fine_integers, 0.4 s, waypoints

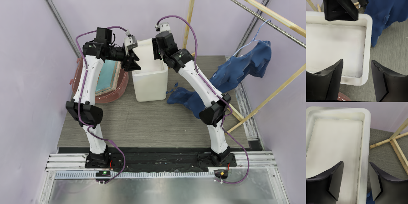R 488 -14 331, 90 15 -41, 18 -98 3, 48. L 399 101 339, 18 -89 -42, -98 -18 -6, 47. Camera -171 22 956, 49 1 -87, -1 -100 -2
48819,-1441,33061,-25690,-2574,-16573,4757,39942,10131,33904,16628,-14440,11241,4696

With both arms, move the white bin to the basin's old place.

42692,-2808,36460,-25314,-2648,-16554,4784,34046,12897,34986,16990,-13830,10817,4796
